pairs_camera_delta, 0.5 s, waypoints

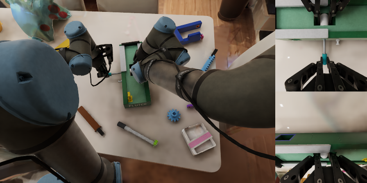R -20 -108 879, -40 47 79, 10 88 -47, 30. L -160 -90 881, 24 44 87, 11 88 -47, 17. Camera 758, -8 -46 -88

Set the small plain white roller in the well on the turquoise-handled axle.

R: position x=+0 y=+0 z=+0 rotation rx=+0.0 ry=-0.1 rz=+0.0 grip=-30 | L: position x=+23 y=-3 z=+0 rotation rx=+0.1 ry=+0.3 rz=+0.1 grip=-17
